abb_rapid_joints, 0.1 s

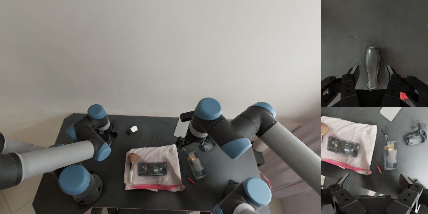R joints -204 -117 116 -89 -89 19, 149 -104 312, 0 2 -100, 34 -94 -2, 85. L joints -173 -106 152 -136 -90 138, 281 340 47, 0 0 -100, -4 100 0, 46. Camera -177 32 1065, 57 1 -82, 5 -100 2
T_ROB_R: MoveAbsJ [-203.7,-117.1,115.5,-89.3,-89.1,18.7], vmax, fine, tool0;
T_ROB_R: g_MoveTo 85.0;
T_ROB_L: MoveAbsJ [-172.6,-106.4,152.3,-136.2,-89.9,138.0], vmax, fine, tool0;
T_ROB_L: g_MoveTo 45.9;

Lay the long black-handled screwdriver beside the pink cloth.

T_ROB_L: MoveAbsJ [-172.3,-101.5,154.0,-142.4,-90.3,138.3], vmax, fine, tool0;
T_ROB_L: g_MoveTo 46.1;
